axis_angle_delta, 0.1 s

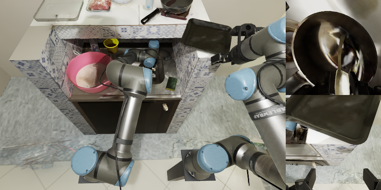R 367 -334 579, 48 2 -88, 3 -100 0, 88. L 795 -70 64, 16 -1 -99, 76 -64 13, 39. Camera -116 42 1085, 53 -2 -85, -2 -100 2

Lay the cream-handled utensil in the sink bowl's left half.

left position: 0.1 -0.1 -0.1; rotation: 0.39 -0.66 -0.64 0.3; gripper: 3.5
